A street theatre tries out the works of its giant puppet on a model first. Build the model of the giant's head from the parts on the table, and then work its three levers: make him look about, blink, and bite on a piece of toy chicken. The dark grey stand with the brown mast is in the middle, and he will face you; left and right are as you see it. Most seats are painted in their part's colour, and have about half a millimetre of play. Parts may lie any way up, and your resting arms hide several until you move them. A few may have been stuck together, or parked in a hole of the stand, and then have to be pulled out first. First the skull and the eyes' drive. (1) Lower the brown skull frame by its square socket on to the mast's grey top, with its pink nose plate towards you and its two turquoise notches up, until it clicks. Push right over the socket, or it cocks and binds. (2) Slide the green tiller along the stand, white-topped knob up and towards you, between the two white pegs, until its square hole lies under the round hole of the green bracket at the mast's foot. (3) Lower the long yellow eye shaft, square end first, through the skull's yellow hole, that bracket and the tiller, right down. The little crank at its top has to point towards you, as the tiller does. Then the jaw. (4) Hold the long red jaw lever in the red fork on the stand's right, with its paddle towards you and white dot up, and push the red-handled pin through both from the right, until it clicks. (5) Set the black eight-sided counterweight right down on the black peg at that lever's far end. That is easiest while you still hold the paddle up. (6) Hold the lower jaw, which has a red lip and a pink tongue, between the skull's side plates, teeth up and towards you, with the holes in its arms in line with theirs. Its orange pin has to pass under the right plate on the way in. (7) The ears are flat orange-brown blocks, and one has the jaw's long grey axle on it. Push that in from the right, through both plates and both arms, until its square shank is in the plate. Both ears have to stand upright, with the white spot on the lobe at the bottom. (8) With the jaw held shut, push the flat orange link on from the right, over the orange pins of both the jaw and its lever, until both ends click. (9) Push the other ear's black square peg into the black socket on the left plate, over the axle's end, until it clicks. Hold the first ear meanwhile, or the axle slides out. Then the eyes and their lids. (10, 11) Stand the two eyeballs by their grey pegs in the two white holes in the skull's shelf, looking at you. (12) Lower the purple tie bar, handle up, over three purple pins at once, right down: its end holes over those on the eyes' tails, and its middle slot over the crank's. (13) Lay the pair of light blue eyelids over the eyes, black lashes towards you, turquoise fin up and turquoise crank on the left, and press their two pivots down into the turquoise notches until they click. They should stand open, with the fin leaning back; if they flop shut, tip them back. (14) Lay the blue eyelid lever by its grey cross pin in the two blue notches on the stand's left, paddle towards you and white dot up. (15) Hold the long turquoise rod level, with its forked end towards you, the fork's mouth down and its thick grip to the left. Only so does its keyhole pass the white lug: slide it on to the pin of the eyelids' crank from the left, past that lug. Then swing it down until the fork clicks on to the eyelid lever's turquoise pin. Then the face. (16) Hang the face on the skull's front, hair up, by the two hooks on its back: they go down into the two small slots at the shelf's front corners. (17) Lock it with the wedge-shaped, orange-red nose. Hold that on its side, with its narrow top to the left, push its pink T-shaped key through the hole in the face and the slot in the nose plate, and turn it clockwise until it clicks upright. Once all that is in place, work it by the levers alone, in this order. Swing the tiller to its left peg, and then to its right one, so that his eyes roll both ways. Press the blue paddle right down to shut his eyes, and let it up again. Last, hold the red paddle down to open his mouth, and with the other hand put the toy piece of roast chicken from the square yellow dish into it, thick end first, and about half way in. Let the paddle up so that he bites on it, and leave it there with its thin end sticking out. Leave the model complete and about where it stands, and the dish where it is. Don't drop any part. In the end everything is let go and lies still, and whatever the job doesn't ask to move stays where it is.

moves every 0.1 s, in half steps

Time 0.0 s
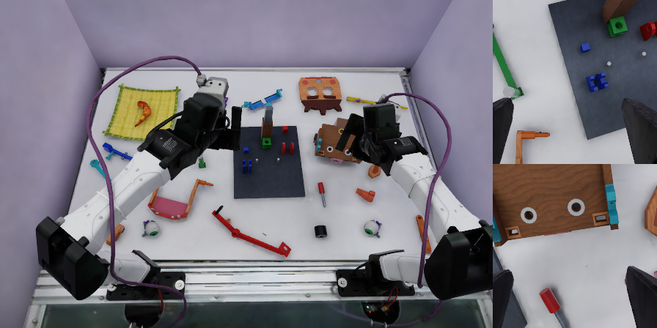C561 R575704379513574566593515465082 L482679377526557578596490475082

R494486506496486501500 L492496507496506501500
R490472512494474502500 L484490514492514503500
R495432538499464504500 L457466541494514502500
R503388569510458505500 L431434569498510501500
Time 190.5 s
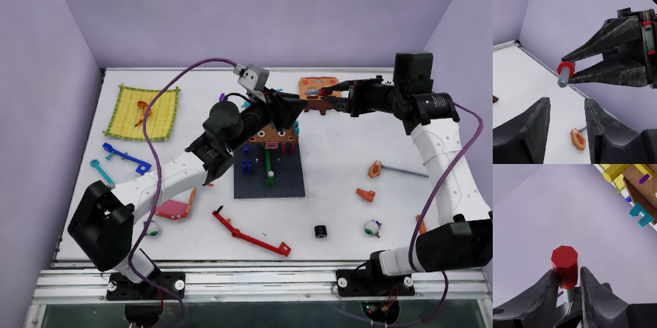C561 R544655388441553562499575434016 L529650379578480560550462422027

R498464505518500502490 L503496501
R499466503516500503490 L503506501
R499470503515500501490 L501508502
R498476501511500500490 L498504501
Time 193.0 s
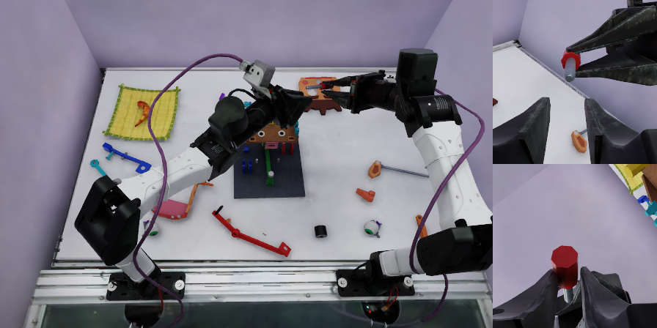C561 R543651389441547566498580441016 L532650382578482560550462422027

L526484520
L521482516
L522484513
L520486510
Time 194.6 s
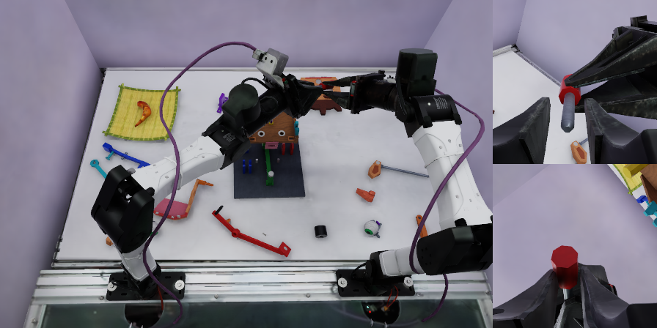C561 R543651389441547565498580440016 L538648386579482559550462422027

L504492501
hold
hold
hold
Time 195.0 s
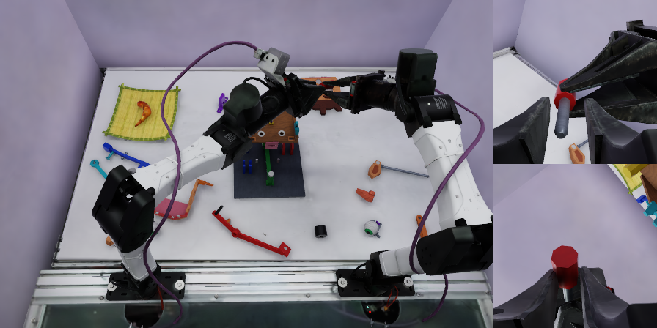C561 R543651389441547565498580440016 L538647386578481559550462422027

hold
L498500501502500499473
L498500501502500499473
L498502501502500499483
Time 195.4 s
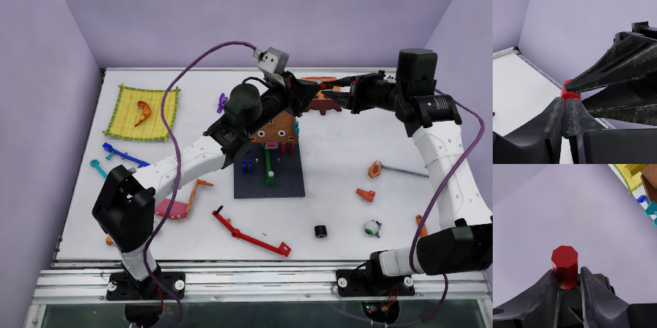C561 R543651389441547565498580440016 L538647387577482561551461423007

L501498496502504499494
L501500496502504499494
L501500497502502499494
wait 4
R500498500500500500514
R500500500500500500513
R500500500500500500512
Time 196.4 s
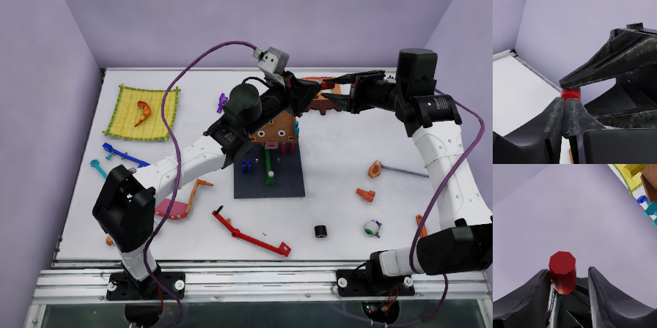C561 R543651389441547565498580440027 L538646387578480559549462422007

L498504501
L497510503
L497512503
L497512503
L497512503
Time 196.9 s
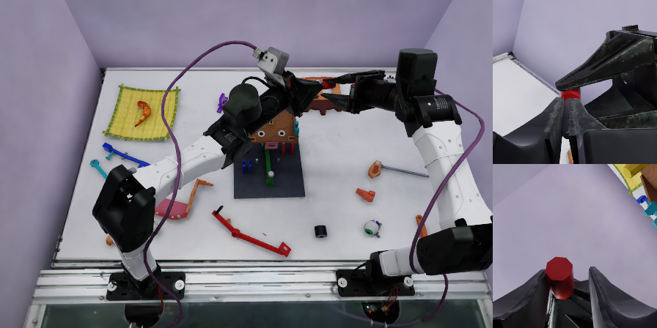C561 R543651389441547565498580440028 L538646386579479558549462421007

L499510503
L499508503
L499506503
L499506503
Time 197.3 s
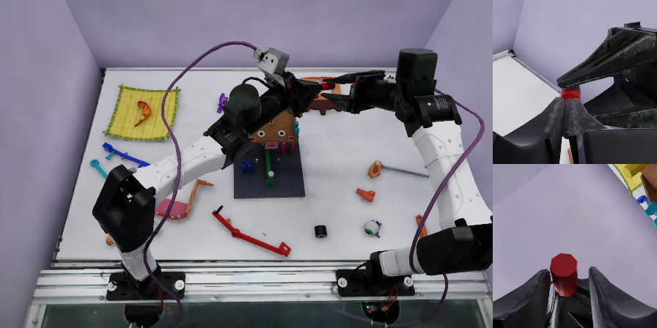C561 R543651389441547565498580440028 L538647386579480559549462421007

L499504503
hold
hold
hold
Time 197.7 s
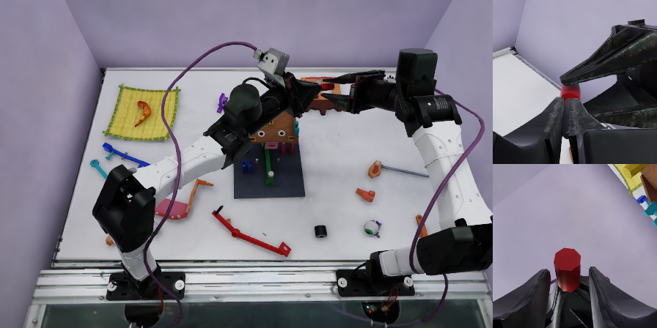C561 R543651389441547565498580440028 L538647387578481559550462422007

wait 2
R505498490498498501500
R510496480496496499500
R522486467
R531472455500496500500
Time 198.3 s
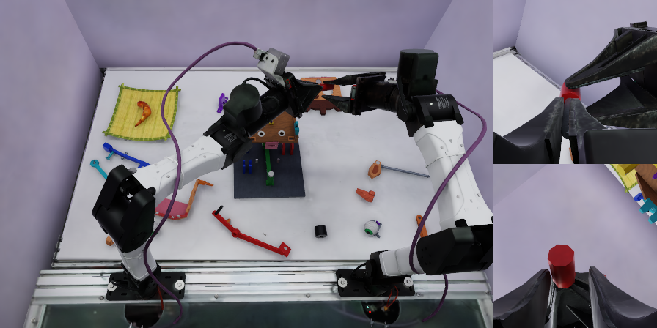C561 R544652388441549564498579438028 L538647387578481559550462422007

R536464453
R532460452506498500500
R517466460506496500500
R506478470506494500500
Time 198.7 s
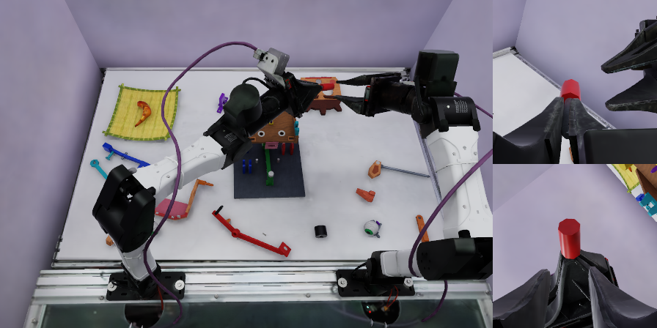C561 R550647384443549566497579439028 L538647387578481559550462422007

R501488478504494501500
R498492484503494501500
R499492485
R499492485
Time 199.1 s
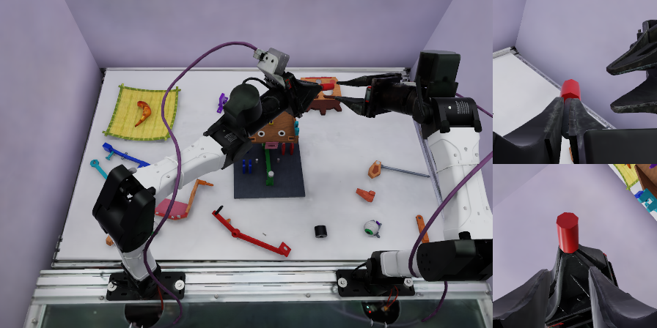C561 R549647383442548565497579439028 L538647387578481559550462422007

R500492487
R500492489
R500496494
hold
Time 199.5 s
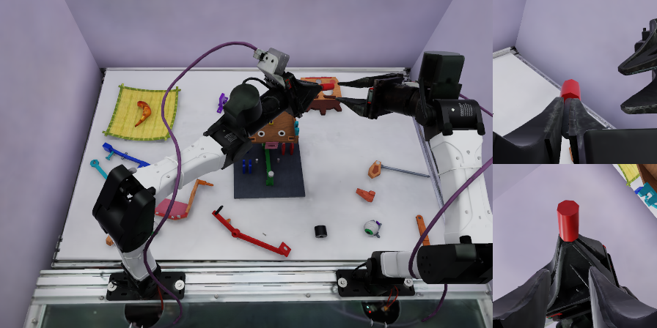C561 R549646381440547565498580440028 L538647387578481559550462422007

hold
R501504502
R501504504
R501504504
R501504502
R501504502
R501502502
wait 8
R495518480508486480506 L490502495507506519494
R490534459518472462506 L478506493513512536494
R481548428528454443505 L443464491533514550494
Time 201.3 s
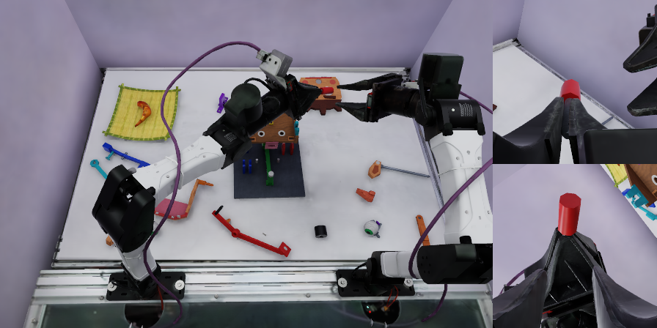C561 R549648379440550563508582443033 L538651386581488557551467421007

R474554405537442431500 L409406488551516554494
R475556384544432427500 L383376470577516555494
R483560375547426424500 L377378447593518558494
R496570376547424424500 L409458418598524565494
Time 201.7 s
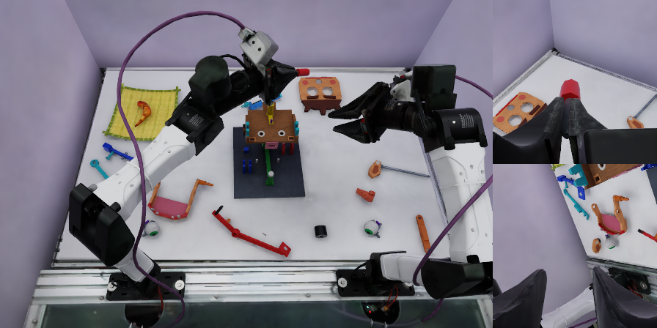C561 R545652366438556556543583465033 L523635386585489551552500414007

R504578382545422424500 L441532413594528573494
R513582389544418427500 L467608414591530576494
R521578393545416429500 L479656418589530576494
R527572403545414431500 L482664413591534569494
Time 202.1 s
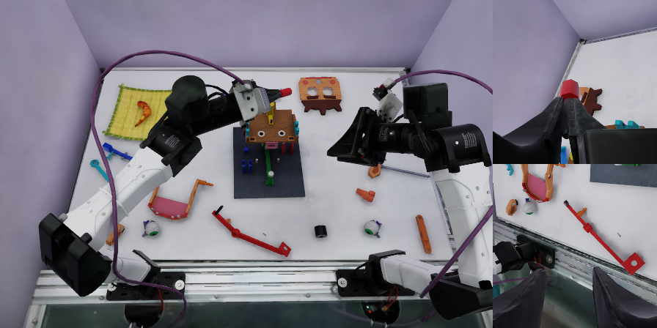C561 R545661348438565544576564511033 L514642371594498535530557424007

R531570408546412433500 L480648403596538561494
R535568426547410436500 L480628390603544550494
R535570438546408439500 L481620382607550542494
R532572459547408441500 L482618379608552534494
